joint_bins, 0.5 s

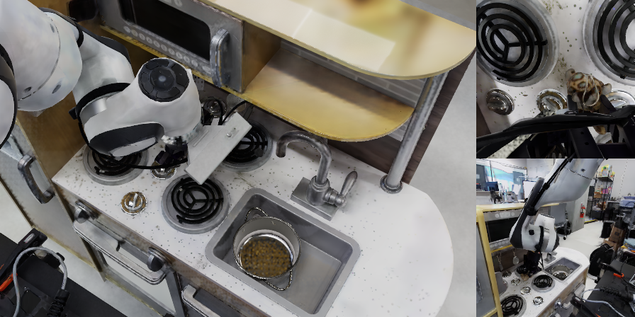R joints 15 58 -5 -97 51 168 -120, 675 92 68, 26 15 -96, -96 11 -24, 24. Camera 212 -341 990, 45 31 -84, 56 -83 0

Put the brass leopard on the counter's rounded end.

95 109 150 95 140 144 90 1
